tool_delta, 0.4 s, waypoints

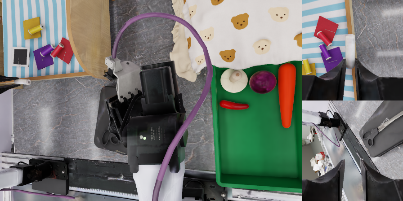R -217 425 -59, -88 48 3, 45 80 41, 29. L -583 450 55, 69 70 16, -5 27 -96, 15. Camera 675, -29 96 0, 96 29 0

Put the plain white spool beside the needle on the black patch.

R501499499500500499501 L413481463499481458485
